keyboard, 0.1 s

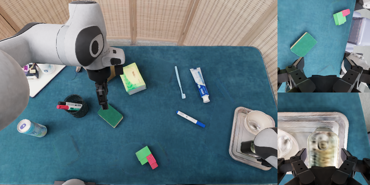R 506 773 50, 0 100 -1, -33 -1 -94, 74. L -122 622 216, 4 88 -47, 14 -47 -87, 85. Camera 847, 0 93 36, 100 0 0

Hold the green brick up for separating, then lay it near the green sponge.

-
